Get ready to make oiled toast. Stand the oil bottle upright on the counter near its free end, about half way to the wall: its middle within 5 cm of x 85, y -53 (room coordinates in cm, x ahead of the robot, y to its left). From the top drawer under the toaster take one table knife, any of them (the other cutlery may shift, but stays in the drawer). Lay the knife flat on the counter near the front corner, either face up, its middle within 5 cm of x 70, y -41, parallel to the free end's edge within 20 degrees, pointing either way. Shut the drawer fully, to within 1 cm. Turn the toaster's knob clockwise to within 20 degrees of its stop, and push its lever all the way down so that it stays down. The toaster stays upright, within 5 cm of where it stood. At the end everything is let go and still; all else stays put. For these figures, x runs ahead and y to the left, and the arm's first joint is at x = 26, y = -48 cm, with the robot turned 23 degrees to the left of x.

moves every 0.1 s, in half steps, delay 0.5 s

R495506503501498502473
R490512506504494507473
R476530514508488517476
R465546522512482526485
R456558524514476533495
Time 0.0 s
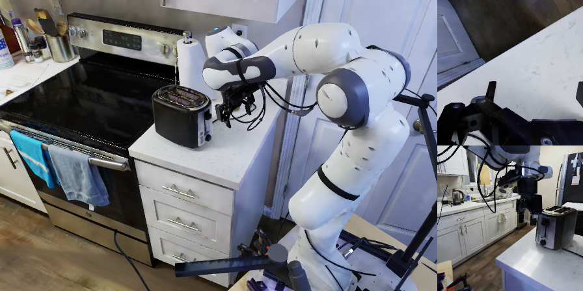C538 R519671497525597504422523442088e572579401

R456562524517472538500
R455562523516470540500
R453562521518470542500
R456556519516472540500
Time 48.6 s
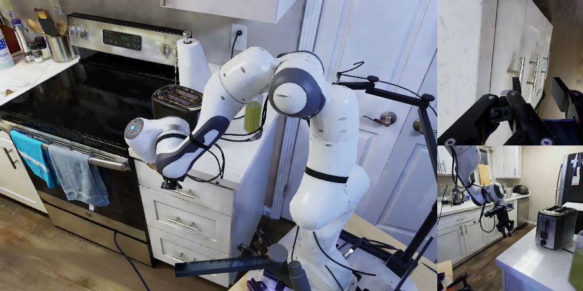C538 R465720464530587539476547415040e540589422

R447524519527504507500
R447518521525504507500
R449514522525504509500
R450514518523504508500
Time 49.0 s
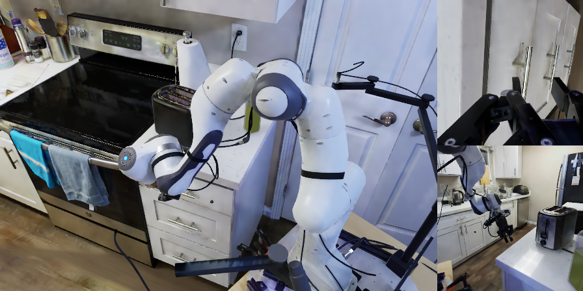C538 R463726466531580551477559423040e532594425

R452512516520504509500
R454510517520504509500
R454510517520504509500
R454510517518504509500
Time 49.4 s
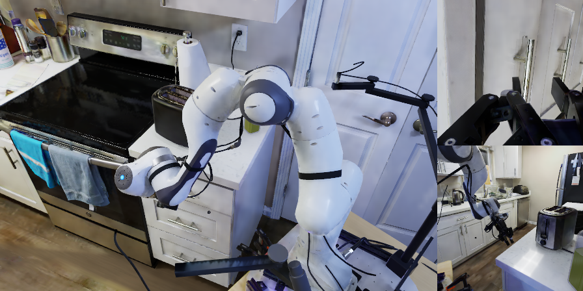C538 R460732468532574560478567429040e526599426

R455506513516504508500
R458500512512504509500
R460496512510504509500
R460492512510504511500
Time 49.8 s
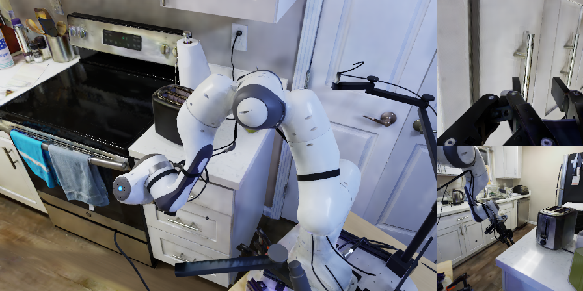C538 R460734468532570564478571433040e523602426

R462490513510504511500
R462492511508502510500
R469494506506502508500
R481498503505502505500
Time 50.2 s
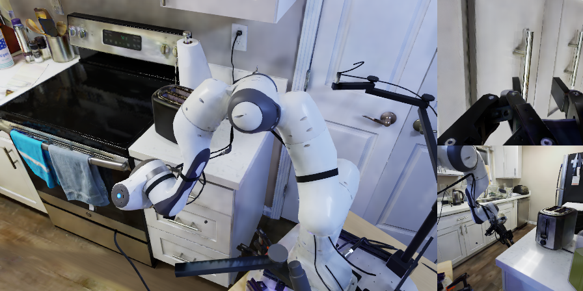C538 R459736469533568566478573436040e520604426

R489500501
hold
hold
hold
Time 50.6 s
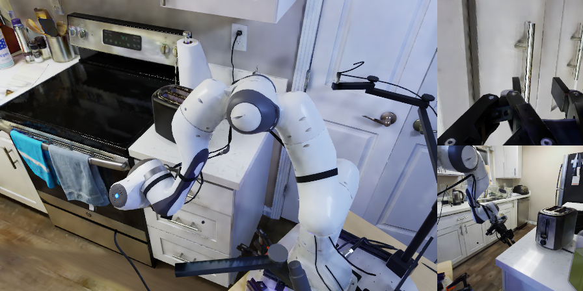C538 R455735470531567568475574438040e519605426

R504498501
hold
hold
hold
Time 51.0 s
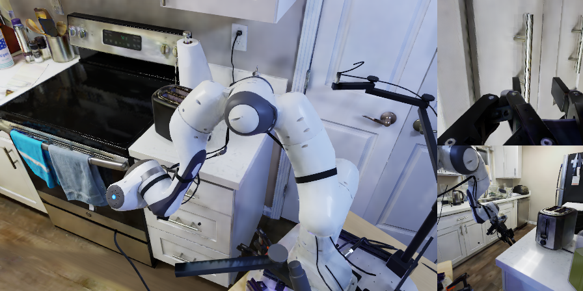C538 R454735470531566568474575439040e518606426

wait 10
R506506508
R509516519
R517534538
R523554554
R522562551
R521572553
R517576552
R514572547
R510566542
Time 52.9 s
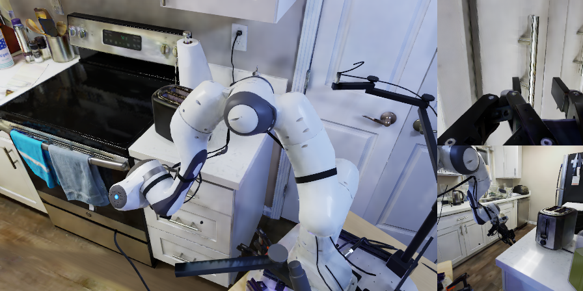C538 R456737474531565569475576440040e518607427

R502550525
R493534513
R487524509499502504460
R487520509499502504460
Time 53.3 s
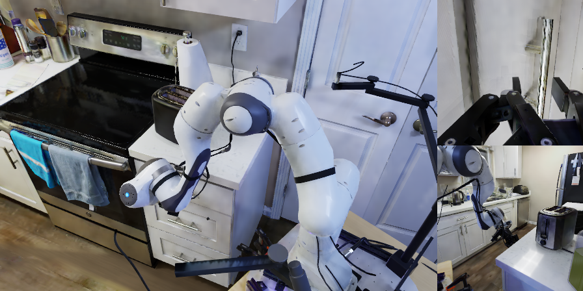C538 R462745484531565569476576440040e517610431

R487520509499502504464
R487516509499502504473
R490508516501504502483
R491504518501502502488
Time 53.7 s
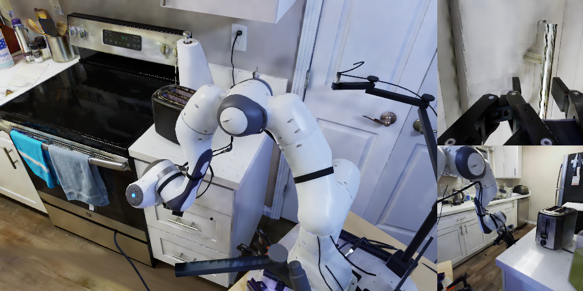C538 R463748485531566569476576439036e517611432

R491504518501502502488
R491504518502502501488
R491504518
R491504518
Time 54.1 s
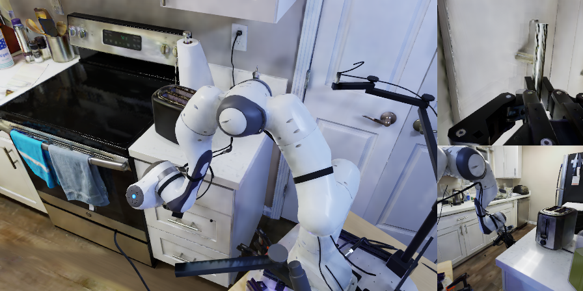C538 R462750484530567568475574438012e516612432

R491504518
R491504518
R487504509
R484504500
R472504474
R460504448
R449504420
R437504394
R430504380e467524468
R427506371e467524467
R426506373
R430506382
R431506386
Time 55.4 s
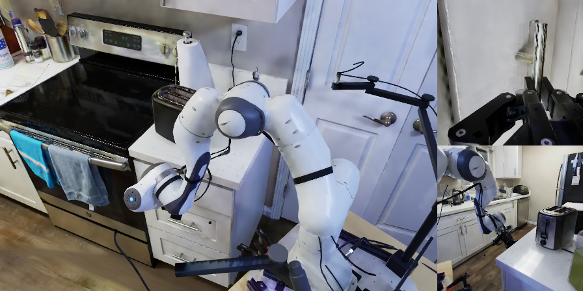C538 R461750480532565569475576440012e514613431

R432506391
R433506395
R431506393
R430506390
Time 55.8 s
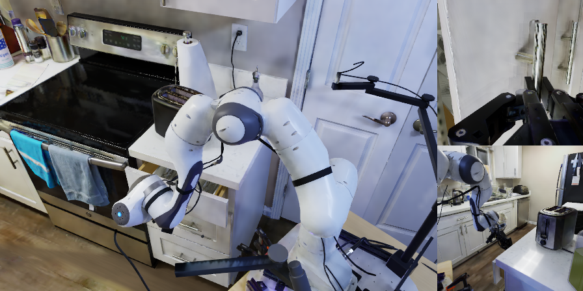C538 R454750465531565569475576440012e511615426

R431506393
R428506390
R426506387
R427506392
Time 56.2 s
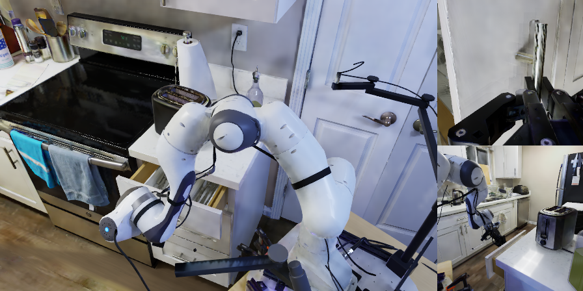C538 R448750451531565569475576440012e507618421

R426506389495500503490
R426506389495500505490
R428506396495500505490
R428506396495500505490
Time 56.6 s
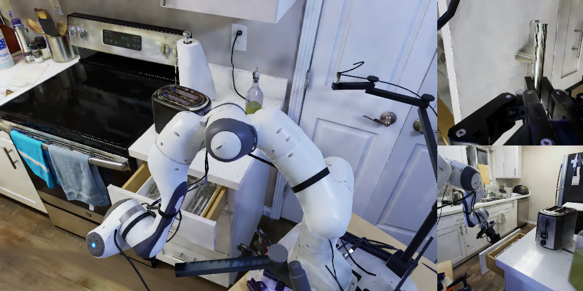C538 R443750438532565570476576440012e503622416

R426506396495500503490
R429506402
R431506409495500503490
R443506433495500505526
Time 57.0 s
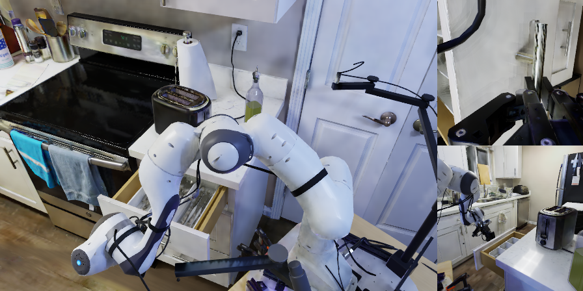C538 R438750426531565570476576440012e500626410

R451506458495500503526
R462506478495502503525
R480506489496502499516
R492508492497500497507
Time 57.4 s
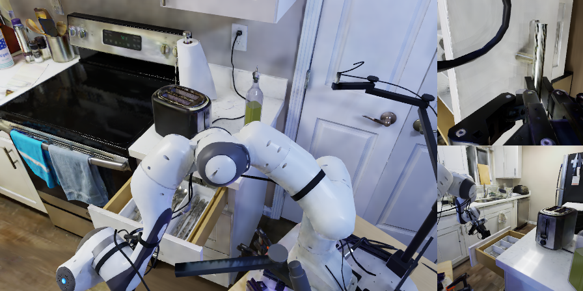C538 R433750414531564570475577441012e498631405

R498508491
R501506490
R501502490
R501498490
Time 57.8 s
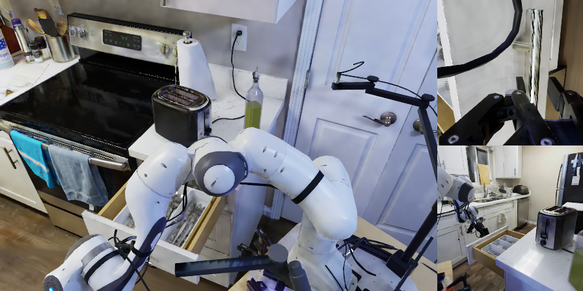C538 R427750410529566569472575440039e496635402

R502496492
R503496495
R504498499
R495478480
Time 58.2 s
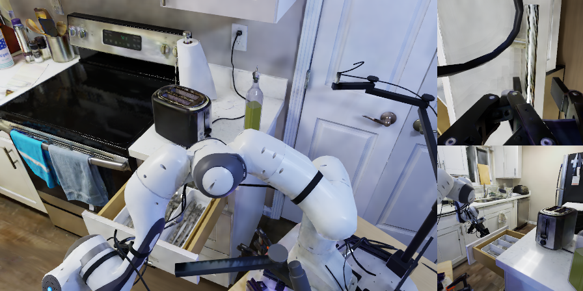C538 R427751410530566569473575439039e496636402

R487456462498504501500
R489428456496516507500
R494408459494526515500
R504394476492536523500
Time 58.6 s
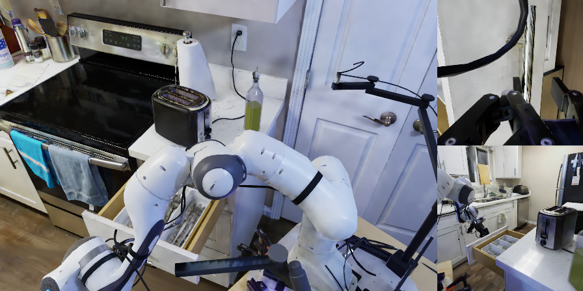C538 R427751409530566569474575439039e496636400

R513386489492544529500
R524388502492550531500e546396529
R533394509494552531500e555392535
R544412520494552531500
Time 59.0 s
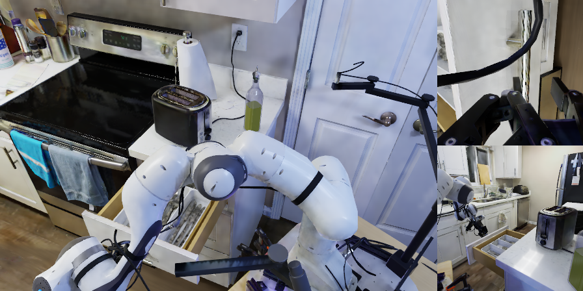C538 R425744403533568566470573439039e497634400

R549430525496550532500
R555454535495550534487
R562470541495552534487
R569490551495552534490
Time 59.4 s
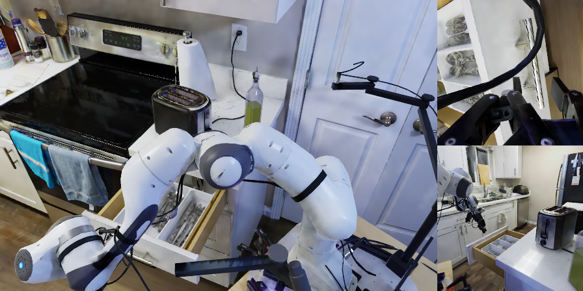C538 R425728400537576553449565444039e500625402

R576500557495552534500
R579508560495552534500
R583512561496554532500
R585512562496554532500
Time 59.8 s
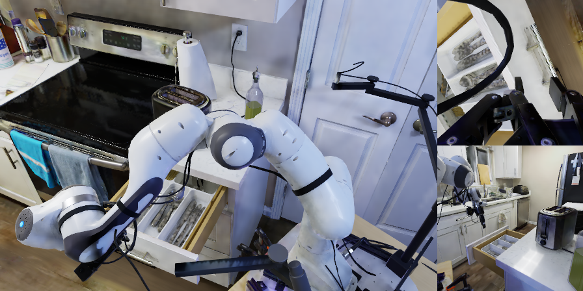C538 R428719404538584538426552458026e508613409

R585510562496554532500
R585510562496554532500
R587508562496556532500
R587508562498556532500
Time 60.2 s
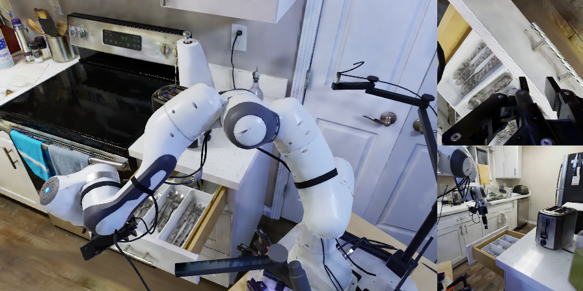C538 R434721411534590527413541473025e516605414

R587508562498556532500
R573504546500542523500
R571502544501540521500
R564502538501538519500
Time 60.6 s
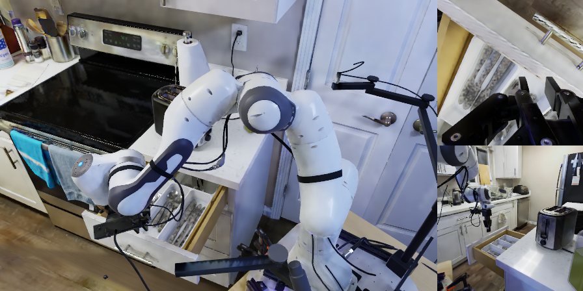C538 R441723420525596512403525496025e527596418

R561504537501538519500
R554502531502530515500
R551502528503528513500
R545500524503526513500
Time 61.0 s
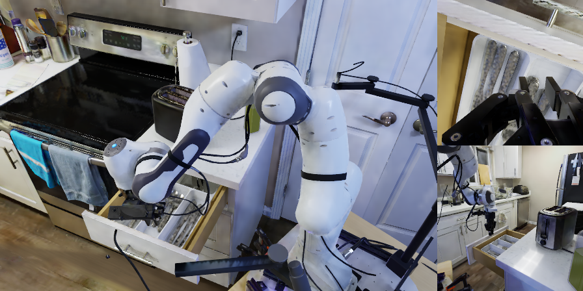C538 R448725426515599504402515514025e535591419

R543500524503524511500
R543500526501524511500
R543500526501522511500
R543500526501522511500
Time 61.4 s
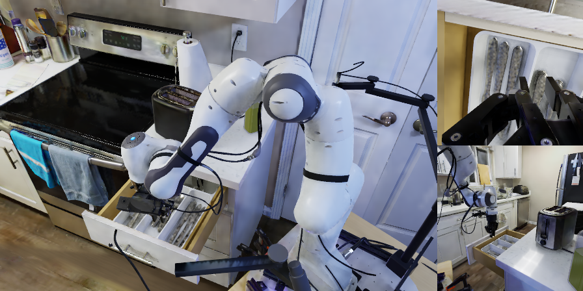C538 R451726430509600501404509525025e539588418

R543500526504522509500
R540500521504516507500
R535498516505512505500
R532496511505510503500
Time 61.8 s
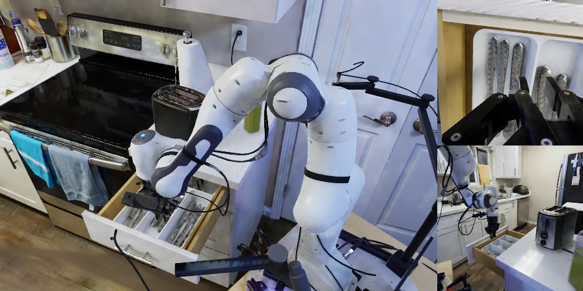C538 R453726432506600499405506532025e541587417

R528496510503510503500
R528496510503510503500
R528496510503510503500
R527498509504508501500
